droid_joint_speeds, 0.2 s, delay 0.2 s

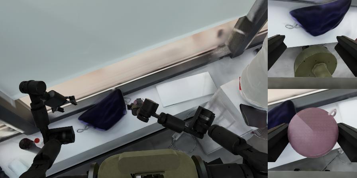R joints -48 108 31 -73 -1 92 59, 470 -3 290, 55 2 -84, 3 -100 0, 66. L joints -127 -87 87 -99 -24 132 -32, 454 409 363, 6 -30 -95, 31 -90 30, 78. Camera -15 33 1518, 43 -1 -90, -7 -100 -2

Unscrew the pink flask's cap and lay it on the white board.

[0.00, 0.00, 0.00, 0.00, 0.00, 0.00, 0.00, 0.30, 0.00, -0.19, -0.84, 0.38, 0.13, -0.30, 0.01, 0.00]
